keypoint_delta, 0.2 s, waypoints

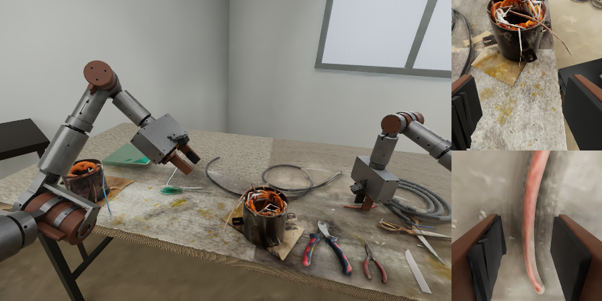R 466 479 573, -1 100 1, 0 -1 100, 30. L -93 291 510, 71 68 -17, -24 0 -97, 50. Base. Camera 503, 0 44 90, 100 -1 0

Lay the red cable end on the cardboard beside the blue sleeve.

R500505500500500504500500495 L500500500499500495501500504
